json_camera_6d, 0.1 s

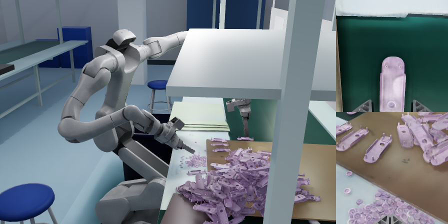R 120 195 1639, 67 47 57, 48 30 -82, 0. L 457 119 1936, 17 93 33, 9 -35 93, 38. Base. Camera 809, 0 -94 -34
{"right": {"position": [0.120, 0.195, 1.639], "rotation": [0.563, -0.826, 0.023, 0.481, 0.305, -0.822], "gripper": 0.000}, "left": {"position": [0.457, 0.119, 1.936], "rotation": [-0.980, 0.131, 0.148, 0.094, -0.352, 0.931], "gripper": 0.038}, "base": [0.000, 0.000, 0.000]}

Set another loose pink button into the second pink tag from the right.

{"right": {"position": [0.120, 0.195, 1.639], "rotation": [0.565, -0.825, 0.023, 0.480, 0.305, -0.822], "gripper": 0.000}, "left": {"position": [0.439, 0.107, 1.917], "rotation": [-0.983, 0.172, -0.066, -0.126, -0.365, 0.923], "gripper": 0.038}, "base": [0.000, 0.000, 0.000]}
